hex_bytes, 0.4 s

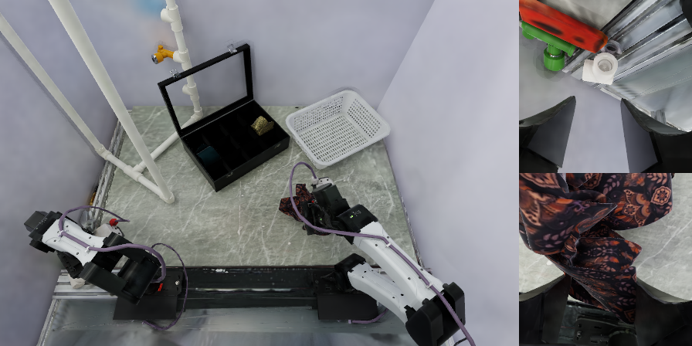R 204 875 324, -11 88 47, 98 0 22, 67. L -522 875 188, -14 99 -6, 68 6 -73, 53. Camera 969, 1 86 50, 100 -2 0

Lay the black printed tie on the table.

7AA8038998017F67F9AF88288559627E37F88035A9
